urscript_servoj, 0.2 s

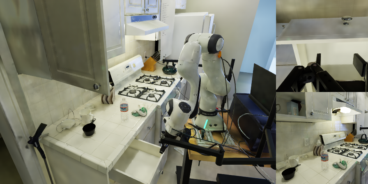R joints 35 16 12 -145 -59 158 122, 305 329 17, 26 -9 -96, 33 94 0, 61. Camera 339 1113 780, 14 -89 -43, -99 -16 0
servoj([0.6042, 0.2772, 0.2091, -2.5393, -1.0244, 2.7505, 2.1212])
rq_move(80)

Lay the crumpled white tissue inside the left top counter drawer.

servoj([0.4324, -0.0032, 0.2086, -2.7662, -0.6562, 2.8141, 1.6615])
rq_move(81)
